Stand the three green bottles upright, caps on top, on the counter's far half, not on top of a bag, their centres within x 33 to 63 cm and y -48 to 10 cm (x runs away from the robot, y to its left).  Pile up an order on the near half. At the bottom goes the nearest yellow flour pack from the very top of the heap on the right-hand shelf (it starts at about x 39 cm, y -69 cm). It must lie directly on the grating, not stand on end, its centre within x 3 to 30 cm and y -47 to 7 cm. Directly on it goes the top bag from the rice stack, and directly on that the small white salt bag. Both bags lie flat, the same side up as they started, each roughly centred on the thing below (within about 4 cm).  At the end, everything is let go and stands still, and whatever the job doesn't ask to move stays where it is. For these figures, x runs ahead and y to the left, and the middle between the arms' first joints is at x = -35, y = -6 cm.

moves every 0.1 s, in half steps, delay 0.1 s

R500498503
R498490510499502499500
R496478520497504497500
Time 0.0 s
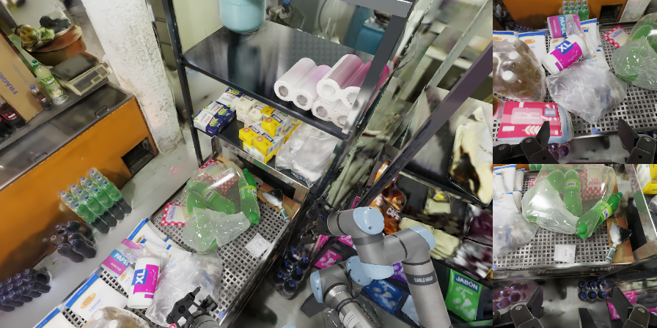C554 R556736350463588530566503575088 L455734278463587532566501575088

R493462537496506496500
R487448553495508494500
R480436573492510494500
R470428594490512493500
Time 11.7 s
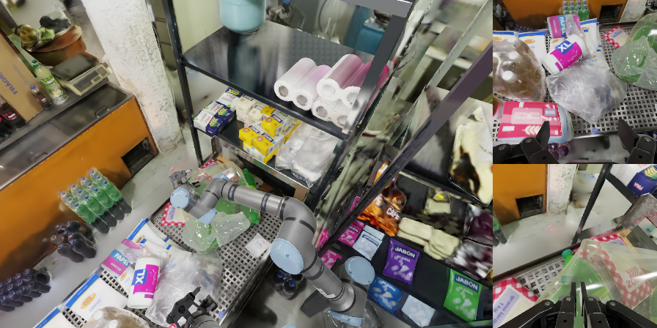C554 R428785427492577564591480535014 L455734278463587532566501575088

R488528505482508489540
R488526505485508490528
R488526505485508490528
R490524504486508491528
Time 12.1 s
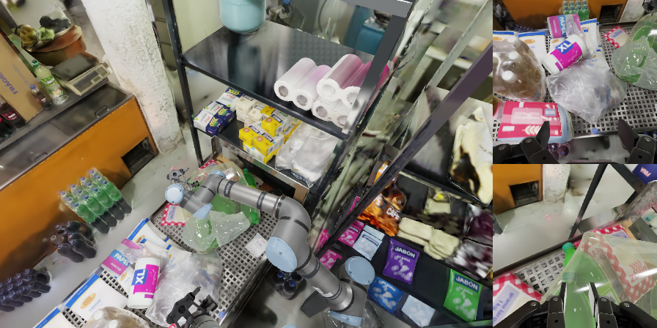C554 R427788427498581558592479534038 L455734278463587532566501575088

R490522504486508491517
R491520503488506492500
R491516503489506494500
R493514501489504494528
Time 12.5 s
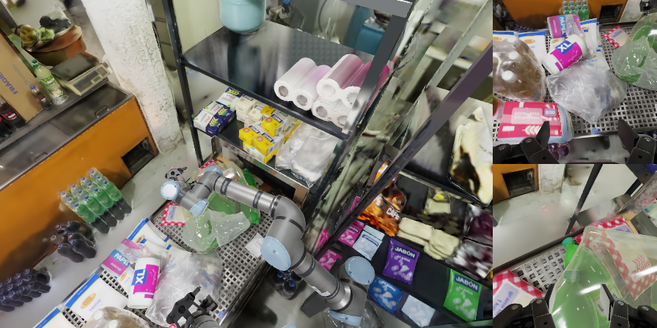C554 R426791428503585553592477532061 L455734278463587532566501575088

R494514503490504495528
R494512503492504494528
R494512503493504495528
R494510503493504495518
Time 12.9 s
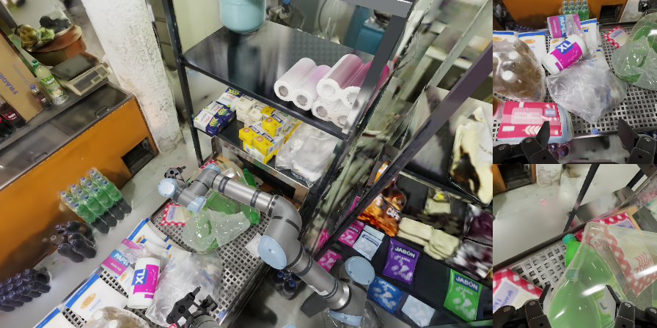C554 R425793428506587550592476531078 L455734278463587532566501575088

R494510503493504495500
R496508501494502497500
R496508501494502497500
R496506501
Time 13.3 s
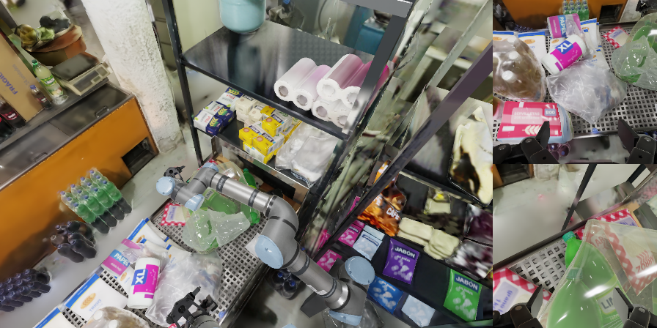C554 R425795429508588547592475530088 L455734278463587532566501575088

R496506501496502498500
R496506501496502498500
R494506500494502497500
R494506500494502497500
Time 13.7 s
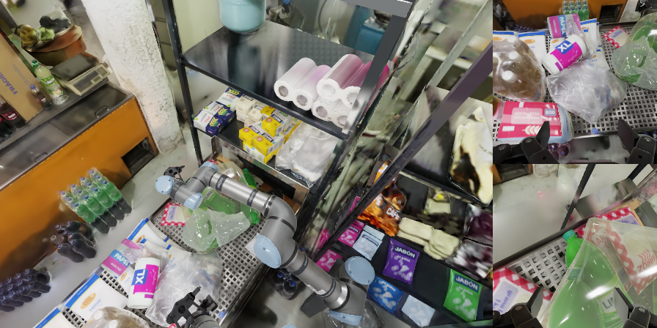C554 R424796429509589545592475530088 L455734278463587532566501575088

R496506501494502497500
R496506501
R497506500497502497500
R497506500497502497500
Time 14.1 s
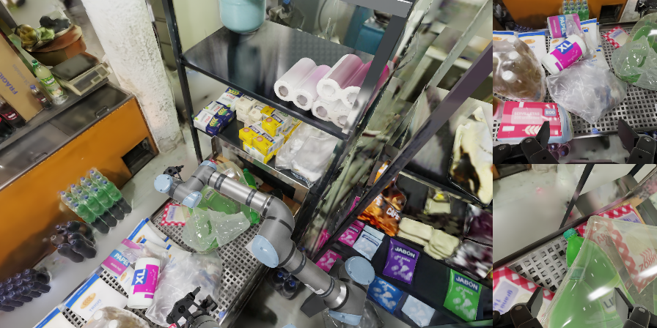C554 R424797429511589543592474530088 L455734278463587532566501575088

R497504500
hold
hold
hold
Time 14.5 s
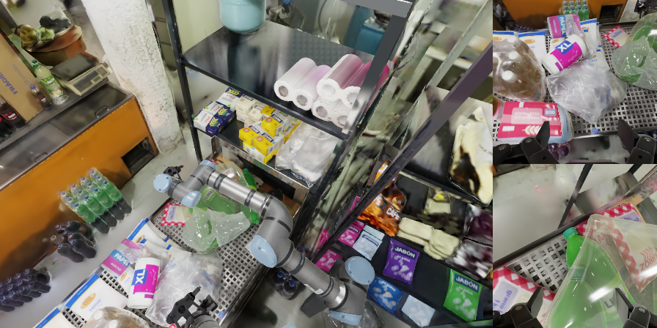C554 R424797429512590543592473529088 L455734278463587532566501575088

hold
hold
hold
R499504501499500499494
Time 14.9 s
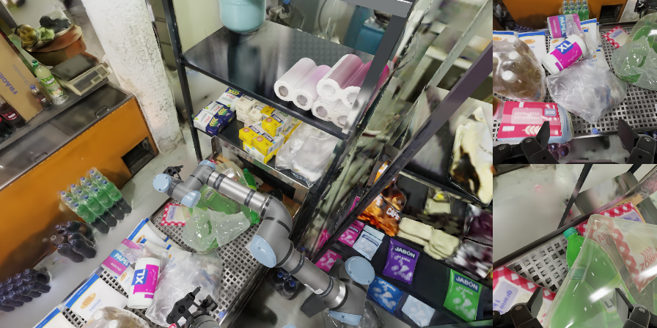C554 R424797429513590542592473529088 L455734278463587532566501575088

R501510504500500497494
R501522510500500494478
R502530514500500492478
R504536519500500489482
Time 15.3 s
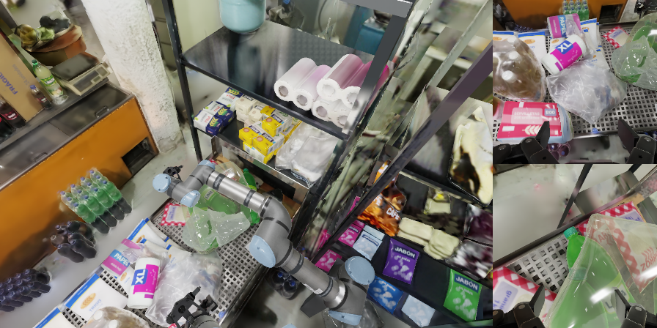C554 R423798429513590542592472529083 L455734278463587532566501575088

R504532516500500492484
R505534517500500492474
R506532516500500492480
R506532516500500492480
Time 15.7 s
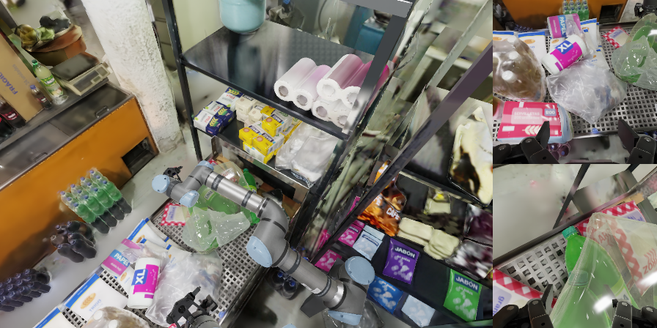C554 R424802431517589542591469529066 L455734278463587532566501575088

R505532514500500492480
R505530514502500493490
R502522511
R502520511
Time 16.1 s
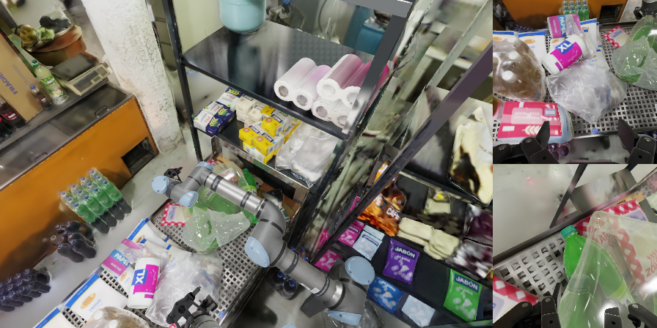C554 R424806433520588542589466529046 L455734278463587532566501575088

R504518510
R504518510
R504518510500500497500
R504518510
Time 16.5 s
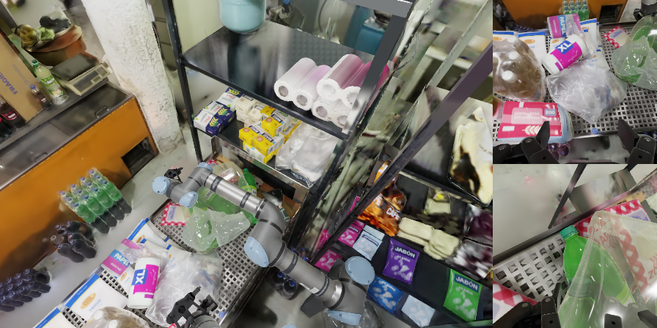C554 R425809434521588543589465529046 L455734278463587532566501575088

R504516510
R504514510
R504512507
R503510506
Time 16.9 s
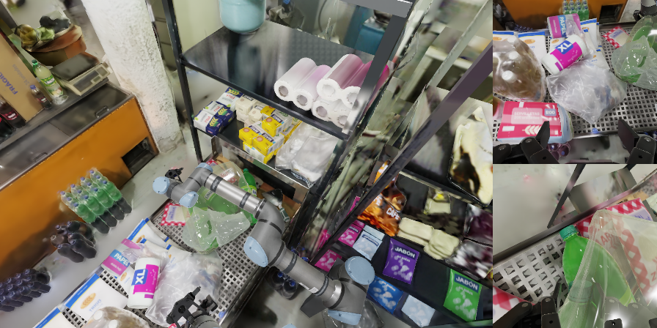C554 R425810435521588542589464529046 L455734278463587532566501575088

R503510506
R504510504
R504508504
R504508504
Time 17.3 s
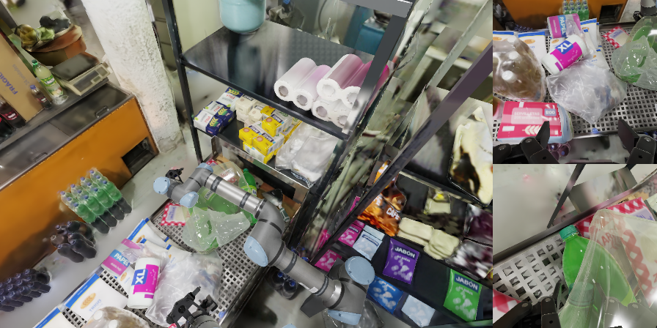C554 R425812436522588542589464529046 L455734278463587532566501575088

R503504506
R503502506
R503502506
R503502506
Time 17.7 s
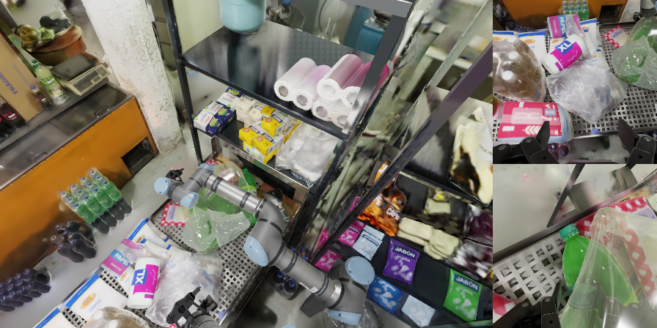C554 R425814436522588542589464529046 L455734278463587532566501575088

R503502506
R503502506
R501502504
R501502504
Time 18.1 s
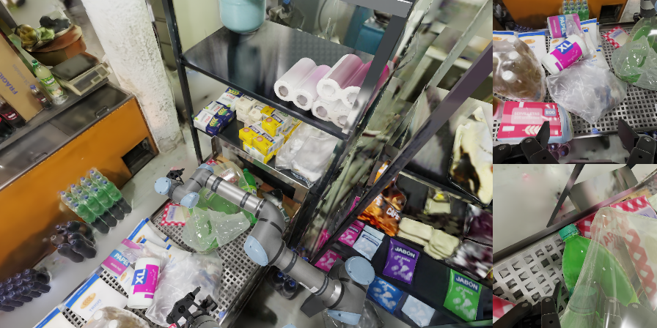C554 R426814437522588542589464529046 L455734278463587532566501575088

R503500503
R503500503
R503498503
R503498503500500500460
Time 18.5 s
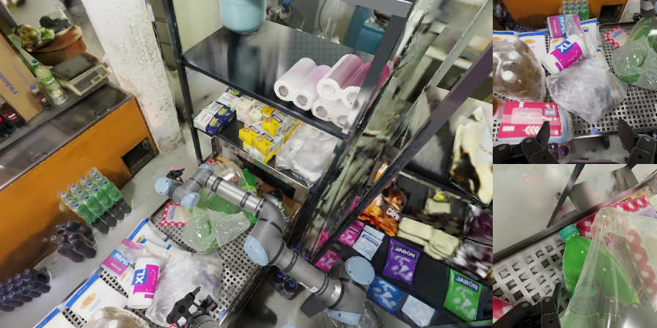C554 R426815437522588542589464529046 L455734278463587532566501575088

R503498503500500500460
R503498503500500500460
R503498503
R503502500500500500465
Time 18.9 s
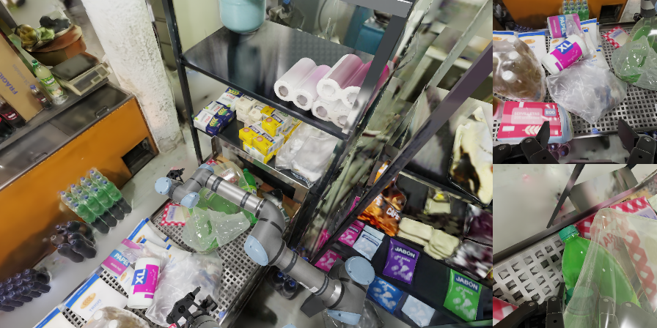C554 R426814437521588543589464529033 L455734278463587532566501575088

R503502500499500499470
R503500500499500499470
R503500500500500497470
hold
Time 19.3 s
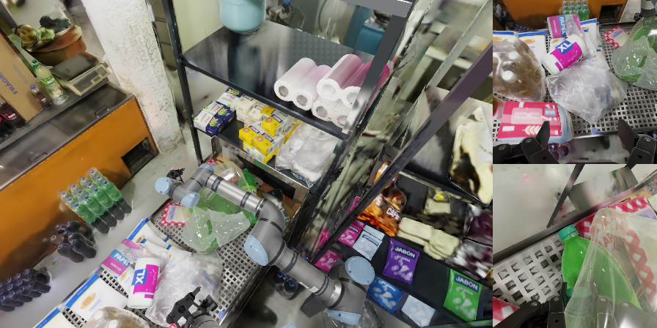C554 R426814437522588542589464529031 L455734278463587532566501575088

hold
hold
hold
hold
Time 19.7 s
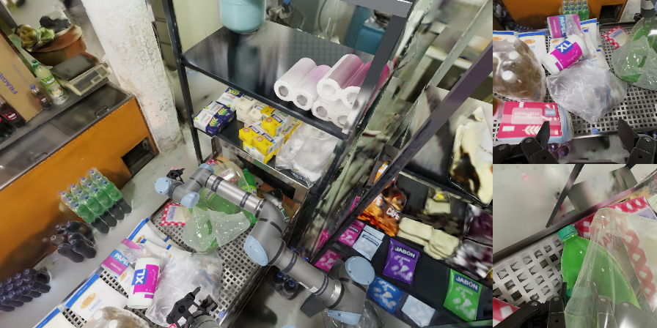C554 R426814437522588542588464529031 L455734278463587532566501575088

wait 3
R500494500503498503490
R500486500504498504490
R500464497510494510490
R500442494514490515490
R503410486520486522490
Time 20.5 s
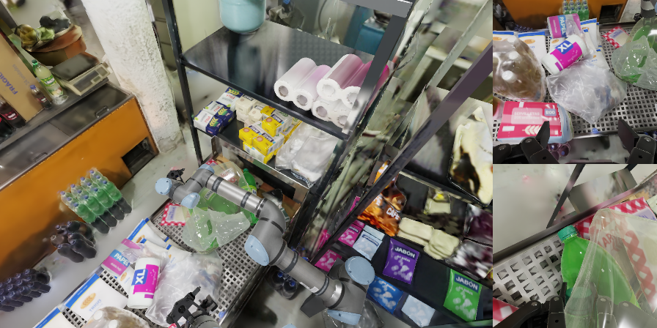C554 R426814437521587544589464529031 L455734278463587532566501575088

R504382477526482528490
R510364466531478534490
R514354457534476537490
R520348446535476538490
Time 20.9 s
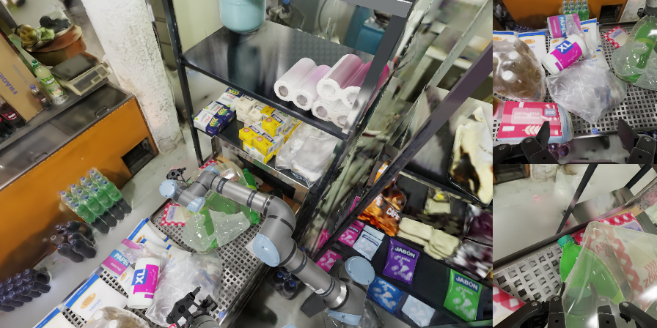C554 R426803435509584553590471533031 L455734278463587532566501575088

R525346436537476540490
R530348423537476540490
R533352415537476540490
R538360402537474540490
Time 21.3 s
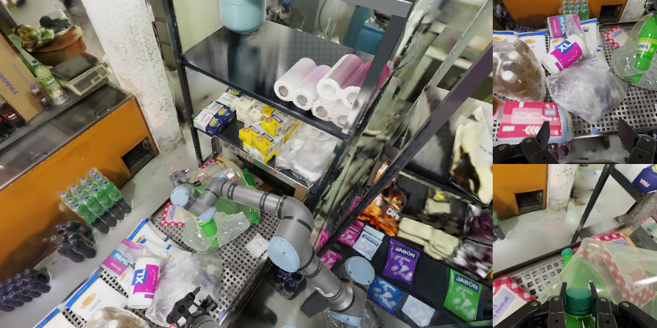C554 R428786428490576564590480538031 L455734278463587532566501575088

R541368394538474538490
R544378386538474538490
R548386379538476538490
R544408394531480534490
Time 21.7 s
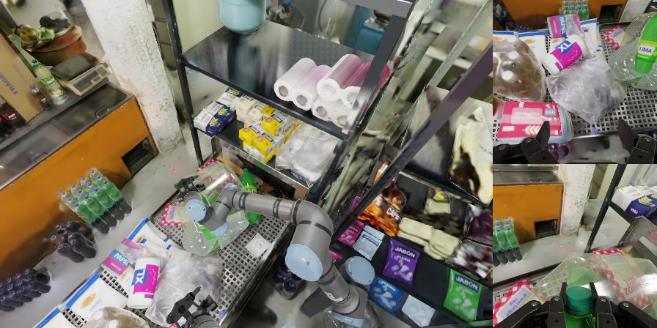C554 R432771416471562573588487545031 L455734278463587532566501575088

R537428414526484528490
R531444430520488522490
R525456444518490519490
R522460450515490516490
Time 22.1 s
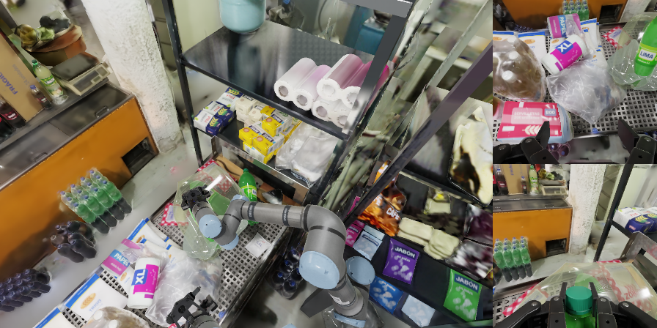C554 R437763405459550577586492551031 L455734278463587532566501575088

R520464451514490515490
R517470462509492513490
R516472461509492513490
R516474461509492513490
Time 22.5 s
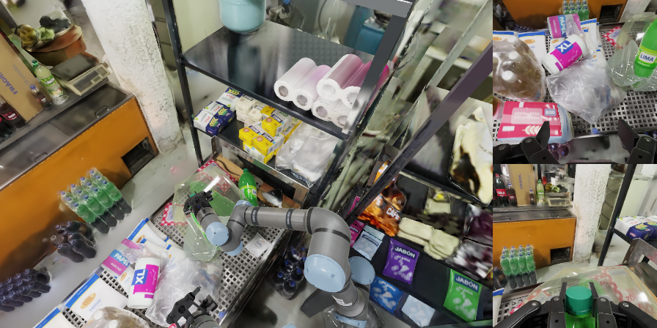C554 R439760400454543578584494553031 L455734278463587532566501575088

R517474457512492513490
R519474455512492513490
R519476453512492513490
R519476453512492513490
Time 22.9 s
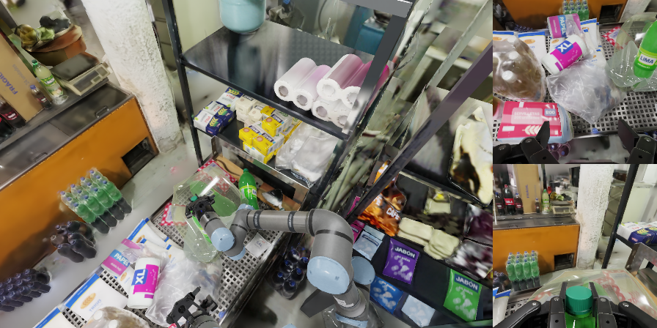C554 R440758395450538578583496556031 L455734278463587532566501575088

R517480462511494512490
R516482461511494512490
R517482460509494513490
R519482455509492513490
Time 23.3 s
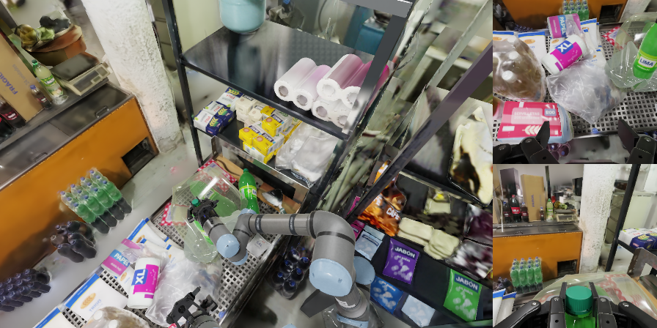C554 R442756391446532578581497558031 L455734278463587532566501575088

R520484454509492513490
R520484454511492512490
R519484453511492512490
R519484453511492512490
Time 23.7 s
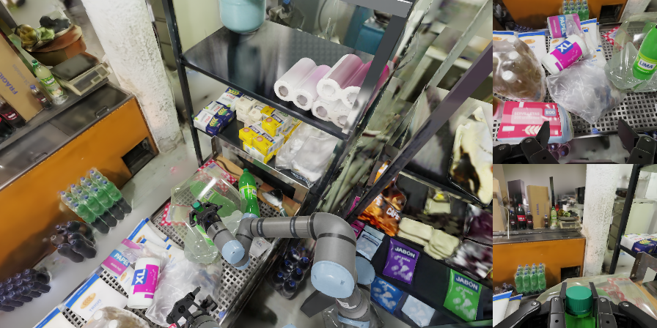C554 R444754386442526577580498560031 L455734278463587532566501575088

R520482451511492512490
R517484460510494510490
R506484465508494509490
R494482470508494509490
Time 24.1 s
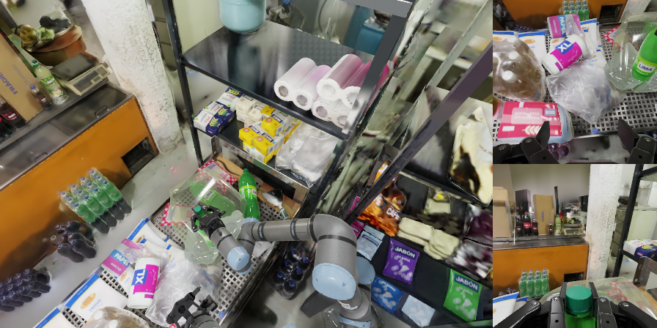C554 R446753381439520577578499562031 L455734278463587532566501575088

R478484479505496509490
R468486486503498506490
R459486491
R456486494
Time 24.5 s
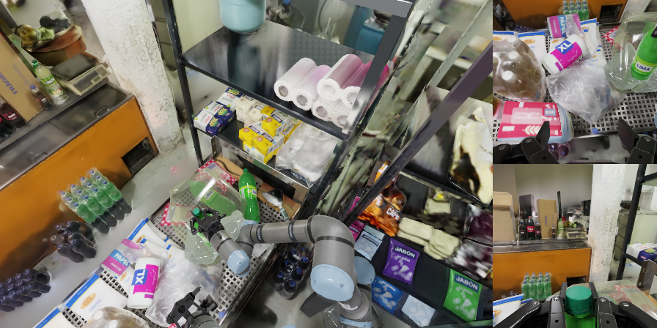C554 R444753378437517576577499564031 L455734278463587532566501575088

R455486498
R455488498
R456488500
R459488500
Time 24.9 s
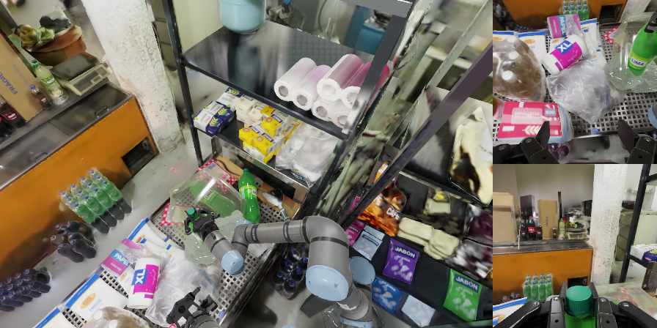C554 R439752378437517576577499564031 L455734278463587532566501575088

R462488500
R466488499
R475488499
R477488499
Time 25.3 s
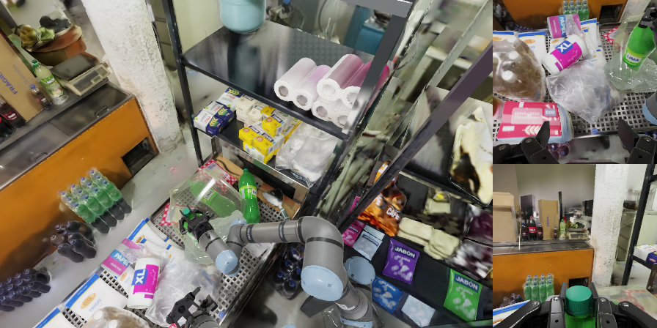C554 R433752378437517576577499564031 L455734278463587532566501575088

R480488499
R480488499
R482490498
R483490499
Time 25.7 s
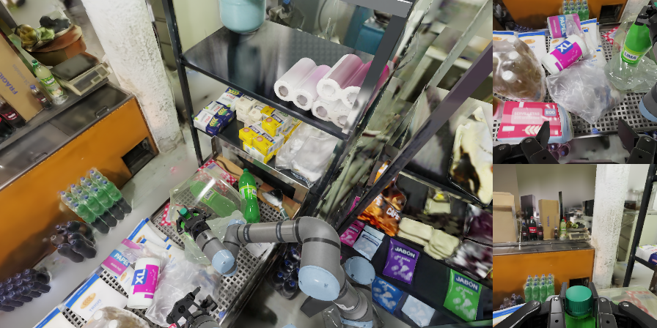C554 R431752378437517576577499564031 L455734278463587532566501575088

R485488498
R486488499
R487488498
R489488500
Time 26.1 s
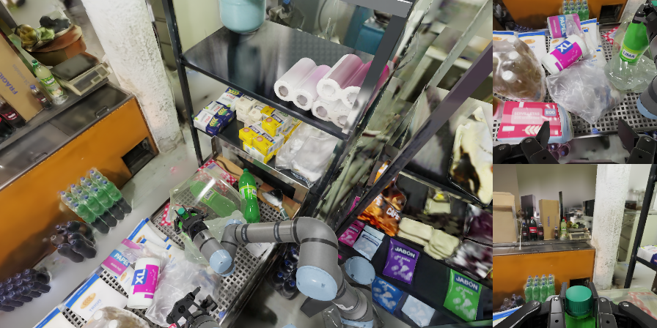C554 R428752379437517576577499564031 L455734278463587532566501575088

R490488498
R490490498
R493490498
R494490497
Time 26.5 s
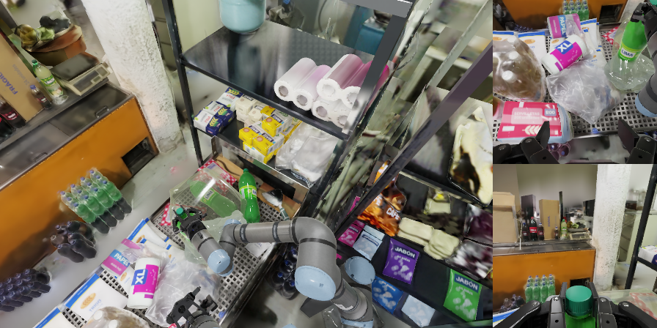C554 R427752379437517576577499564031 L455734278463587532566501575088

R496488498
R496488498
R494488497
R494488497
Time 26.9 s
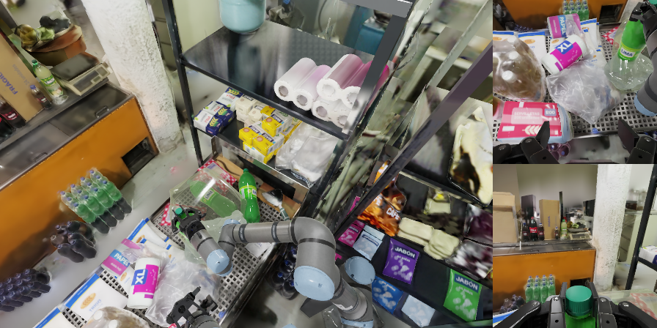C554 R426752379437517576577499564031 L455734278463587532566501575088

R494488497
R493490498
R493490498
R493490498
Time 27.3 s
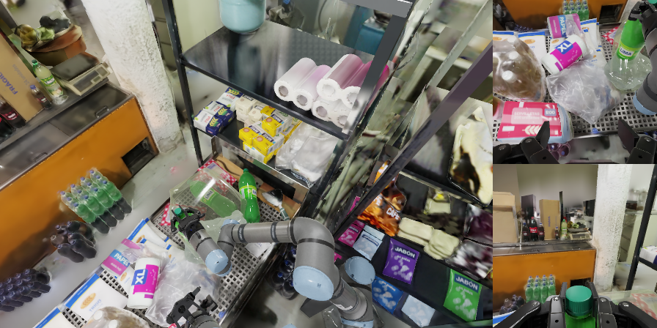C554 R425752379437517576577499564031 L455734278463587532566501575088

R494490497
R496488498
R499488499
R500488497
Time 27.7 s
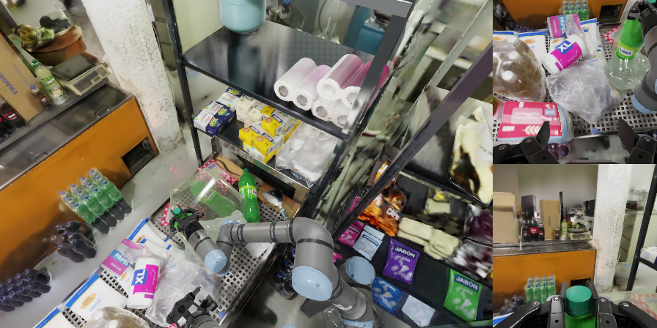C554 R424752379437517576577499564031 L455734278463587532566501575088

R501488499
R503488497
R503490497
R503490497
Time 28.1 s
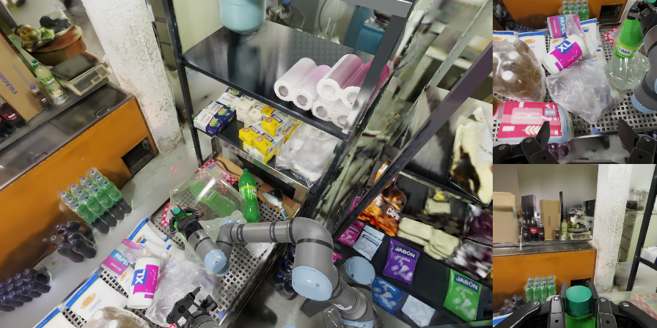C554 R423752379437517576577499564031 L455734278463587532566501575088

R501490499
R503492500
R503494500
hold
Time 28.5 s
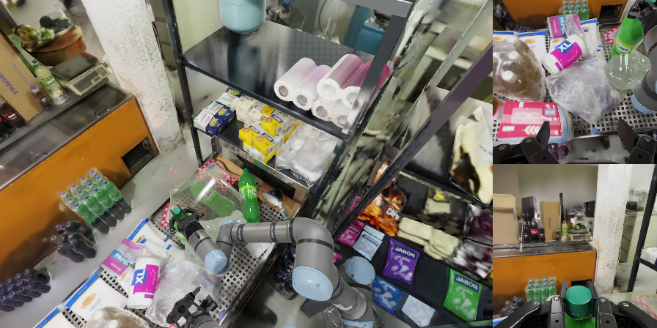C554 R424751378437516576577500564031 L455734278463587532566501575088

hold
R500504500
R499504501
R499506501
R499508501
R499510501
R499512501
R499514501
